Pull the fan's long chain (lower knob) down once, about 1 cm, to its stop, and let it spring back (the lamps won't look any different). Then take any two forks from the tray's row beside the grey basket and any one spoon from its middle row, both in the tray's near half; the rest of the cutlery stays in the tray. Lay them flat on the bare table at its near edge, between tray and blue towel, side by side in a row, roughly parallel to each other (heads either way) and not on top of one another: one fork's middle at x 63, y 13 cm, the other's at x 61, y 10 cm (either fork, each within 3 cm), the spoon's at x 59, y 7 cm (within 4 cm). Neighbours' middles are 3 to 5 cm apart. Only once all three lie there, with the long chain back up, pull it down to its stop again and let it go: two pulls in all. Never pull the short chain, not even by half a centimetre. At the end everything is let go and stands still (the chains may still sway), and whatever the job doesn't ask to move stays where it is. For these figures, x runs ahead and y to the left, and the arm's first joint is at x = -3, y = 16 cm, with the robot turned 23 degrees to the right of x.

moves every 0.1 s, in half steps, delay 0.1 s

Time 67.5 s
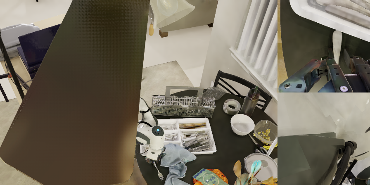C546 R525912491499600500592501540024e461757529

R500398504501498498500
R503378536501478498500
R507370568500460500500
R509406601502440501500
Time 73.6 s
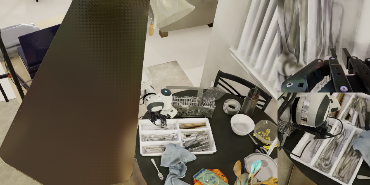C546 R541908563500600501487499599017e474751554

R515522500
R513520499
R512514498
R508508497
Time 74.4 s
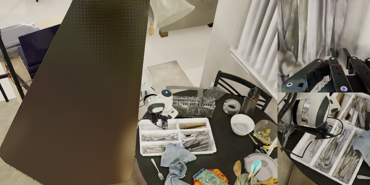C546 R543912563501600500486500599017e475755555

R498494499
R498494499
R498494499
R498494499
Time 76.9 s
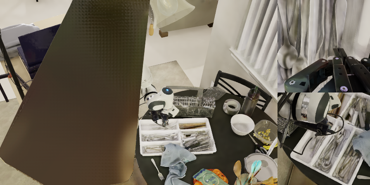C546 R544904563500600499485501599006e474747555

R490412498
R488442497
R490470498
R492492499
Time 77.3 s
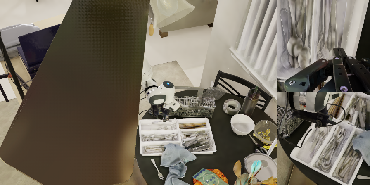C546 R543892563500600499484501599006e473738555

R496502499
R501504498
R505502498
R507502499
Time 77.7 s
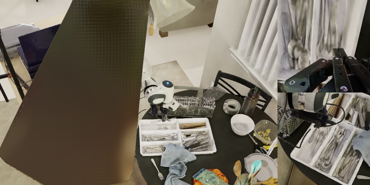C546 R542892563499600499485501599006e473736555

R506504500
R504504500
R504506501
R504506501
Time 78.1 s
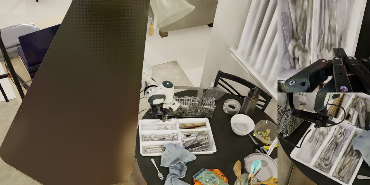C546 R542892563499600500486500599006e473736554

R504506501
R504506500
R504506500
R504504500
R507504499
R507502499
R505502498
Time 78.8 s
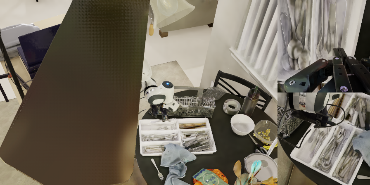C546 R543892563499600500486500599006e473737554

hold
hold
hold
hold
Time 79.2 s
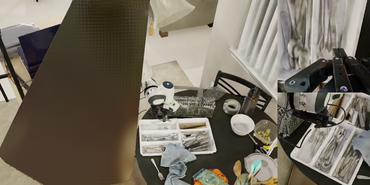C546 R543893563500600500486500599006e473737553

hold
R495490485500502500494
R491482468
R479474418500520500494
R465468372500538500494
R455468339500556500494
R445472331500568500494
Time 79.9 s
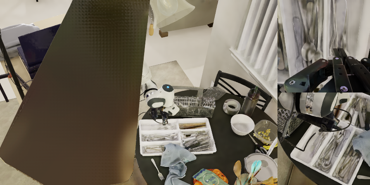C546 R541892545500600499506501600006e470737546

R440474342503572499494
R442478356503574499494
R446480362503574499494
R447480358501574498494
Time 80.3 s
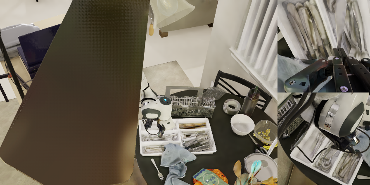C546 R534891523499600500538501593006e465736538

R451480353501574498494
R455480348501576498494
R458486347501576498494
R460494348501574498494
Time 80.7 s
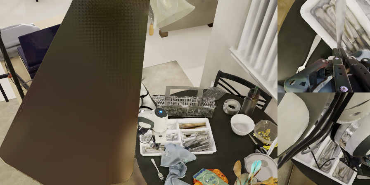C546 R527890500499600500570501571006e461736530

R465536363501566498494
R472580377501558498494
R483612418503538499494
R497628449503522499494
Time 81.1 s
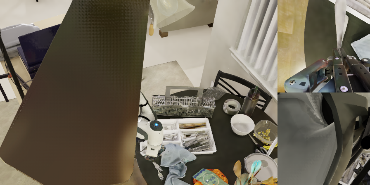C546 R520895480499600500588501547006e457743525

R506608474501512498494
R513578484501506498494
R514546486
R513526488
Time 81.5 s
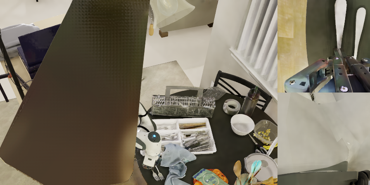C546 R520910478499600500590500544006e457757523

R512514492
R509510495
R508506497
R505504498
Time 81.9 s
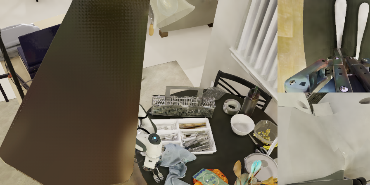C546 R521912477500600500590500543006e457761523

R505502498
R504502500
hold
hold
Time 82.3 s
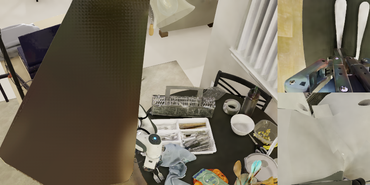C546 R521912477500600500590500543006e457762523

hold
hold
R498500495
R496500494
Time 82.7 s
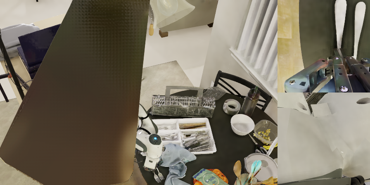C546 R522912478500600501591500542006e457762524

R495500496
hold
hold
hold
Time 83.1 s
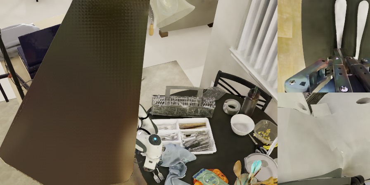C546 R521913477500600501590500543006e457762524

R499498502500500500517
R499498502500500500517
R500486500500502500517
R500472500500502500508
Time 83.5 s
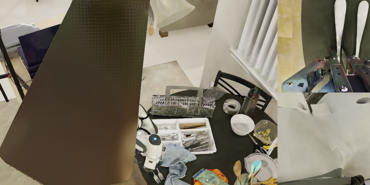C546 R521913477500600501590500543023e457762524

R499434502500500500500
R499396504500498500500
R499372534499478502500
R495362565501460503500
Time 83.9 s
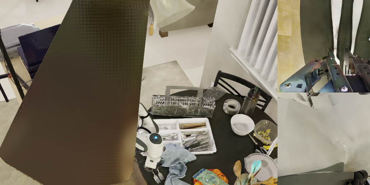C546 R524902476501600499588499547023e458754524

R492390594501442503500
R488422611501432503500
R487456613499428502500
R489478608499426502500
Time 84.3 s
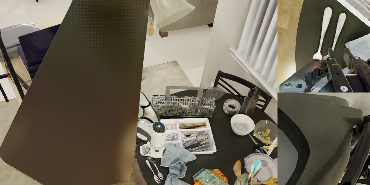C546 R526892488500600501572499569023e459742526

R493488603498426499500
R498488601498424499500
R504486598499426497500
R504482597499426497500
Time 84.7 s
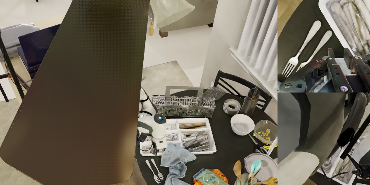C546 R527894502499600501542500591023e461739529

R507480602497426497500
R507482606497424497500
R508488620499430497500
R511494629499436497500
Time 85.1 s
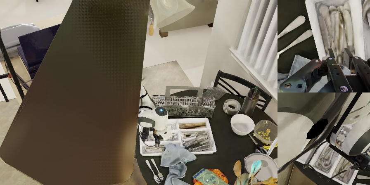C546 R530895517498600501507500600023e463738533

R510498620500454496500
R509502607500468496500
R504500577500482496500
R501500552500488496500
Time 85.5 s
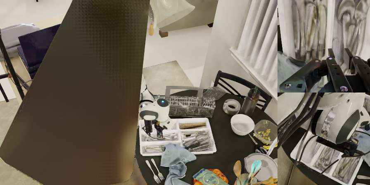C546 R533896534498600501488499599023e467738539

R496498526498494495500
R495496513498496495500
R493496508
R493496508
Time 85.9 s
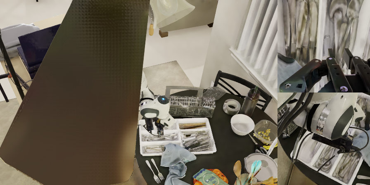C546 R533897536498600500486499599023e468738541

R494494509
R494494510
R494494510
R493494506
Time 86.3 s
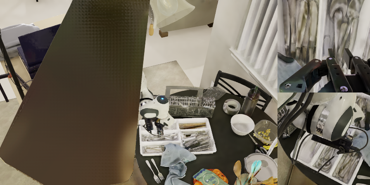C546 R533897537500600500485500599023e468738541

R496492500
R497490497
R500490496
R499490497
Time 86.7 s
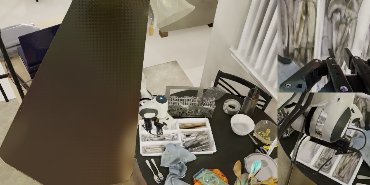C546 R532897537500600500485500599023e468738541

R499494502
R499496504
R499500504
hold
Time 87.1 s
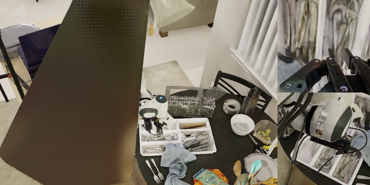C546 R532896537500600500485500599023e468737541

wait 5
R501514498
R503528499500502500500
R503552499
R504574500
R508584497
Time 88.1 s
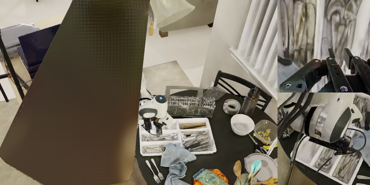C546 R531898538499600501486499599023e468740541

R516586493
R521574491
R523560490
R523546490
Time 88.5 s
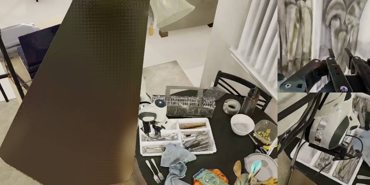C546 R530907538498600502487498599023e469746540

R523536492
R521530491
R518526492
R517524494
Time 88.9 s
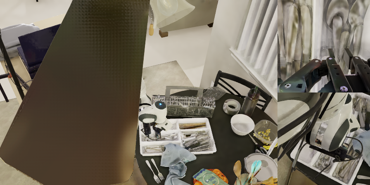C546 R530909538499600502488498599023e469749540

R516522493
R516522493
R516522493
R515520495
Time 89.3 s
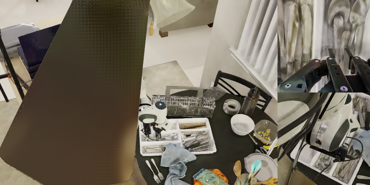C546 R531910537499600501487499599023e469750541

R512516498
R507508499
hold
hold
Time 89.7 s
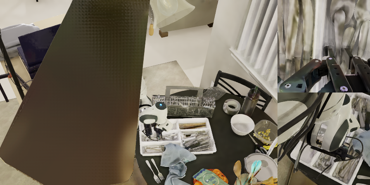C546 R533912537501600499486501599024e470752542

R496502499
R496502500
R496502500
R496502500
R496502500
R496502500
R496502500
R496502500
R496502500
R496502500501502503477
R496502500501500503477
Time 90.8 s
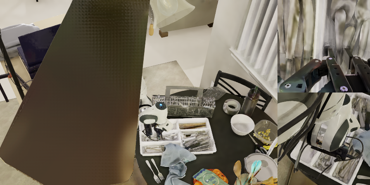C546 R533912537501600499486501599023e470752542

R496502500501500503477
R496502500501500503491
R496498500501500503491
R496492500501500503491
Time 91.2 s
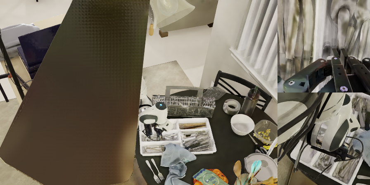C546 R533912537501600500486500599010e470752542

R496472500
R496452500
R494420500
R494390500
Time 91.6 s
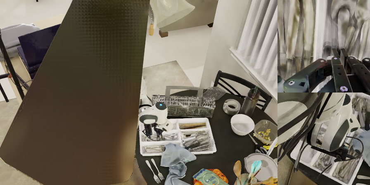C546 R533911536501600499486501599010e470750542

R491378505
R487378510
R481404514
R479430515
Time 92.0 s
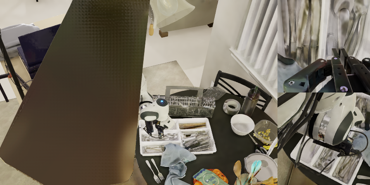C546 R535899535502600499486501599010e469743541

R476454516
R481466516
R483468515
R488468513
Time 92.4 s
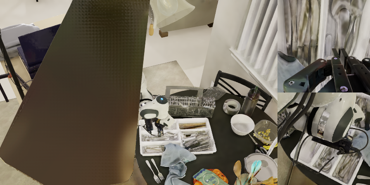C546 R534897536501600499486501599010e468739541

R490468509
R492472503
R495482502
R496494500
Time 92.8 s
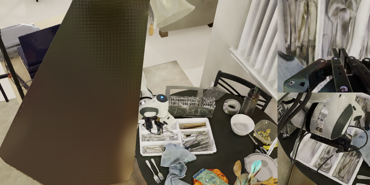C546 R533893537500600500486500599010e467736541

hold
R502508501
R504508500
R507508499
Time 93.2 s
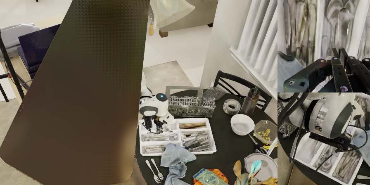C546 R532892537499600500486500599010e467734541

R507508499
R507508499
R507508499
R507508499
R507508499
R508506497
R508504497
R505504498
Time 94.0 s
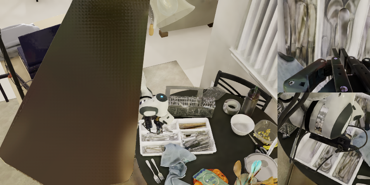C546 R532893537499600500486500599010e467735541

hold
hold
hold
hold
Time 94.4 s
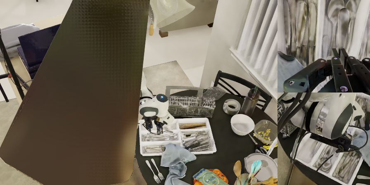C546 R532894537499600500486500599010e467735540

hold
R494488487501502498491
R490478472
R475470434500522500491
R460460402500542500491
R450462387500558500491
R443466389499568502491
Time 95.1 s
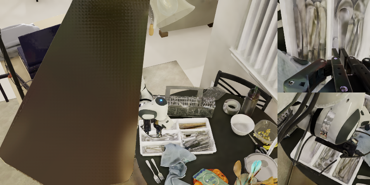C546 R530892524501600501501499600010e464735536

R443474401499574502491
R443478412499576502491
R446480416499576502491
R448480414499576502491
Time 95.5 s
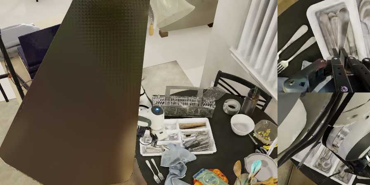C546 R523891508500600501537499593010e460733531

R451480413499576502491
R454480410500576500491
R457488407500576500491
R459496404499576502491
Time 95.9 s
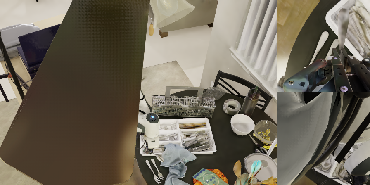C546 R516891494501600501568499573010e457734527

R462536407499570502491
R464576412499566502491
R476606441501546503491
R487622462501528503491
